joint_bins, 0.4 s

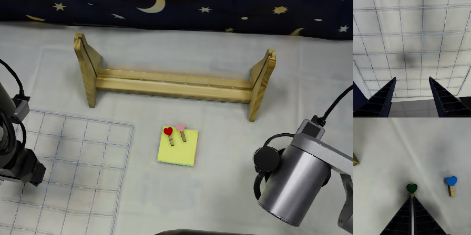R joints -34 -42 53 -111 -26 89 3, 329 -189 15, 30 -16 -94, -48 -88 0, 6. L joints -27 71 -34 -113 70 88 54, 263 320 89, -8 1 -100, -11 -99 0, 65. Camera 137 14 876, 33 2 -94, 7 -100 0

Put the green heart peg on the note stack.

120 121 129 104 119 149 140 4 128 128 128 128 128 128 128 162
